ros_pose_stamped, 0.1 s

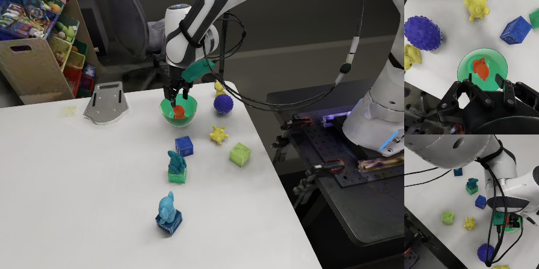R 542 -345 106, 7 6 -100, 77 63 9, 66. Camera 611 400 726, -14 -66 -74, -98 21 0
pose: {position: {x: 0.5423, y: -0.3451, z: 0.1061}, orientation: {x: 0.431, y: 0.901, z: 0.043, w: 0.020}}
gripper: {position: 0.0657}

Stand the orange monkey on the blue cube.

pose: {position: {x: 0.5433, y: -0.3446, z: 0.1011}, orientation: {x: 0.431, y: 0.901, z: 0.044, w: 0.020}}
gripper: {position: 0.0661}
